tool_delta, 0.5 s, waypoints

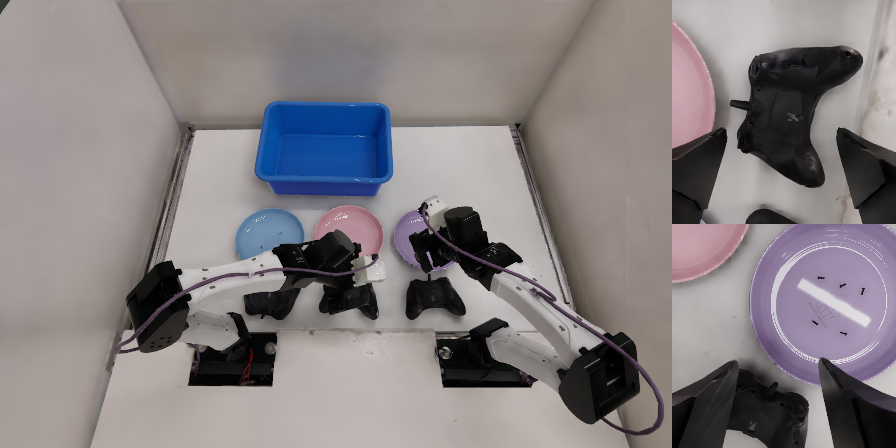R 224 852 403, -36 72 60, 85 -1 52, 64. L 23 878 314, 62 78 10, 9 6 -99, 94. Camera 967, -1 87 49, 100 1 0

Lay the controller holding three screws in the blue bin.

R509501499504500498501 L487492516485481508501
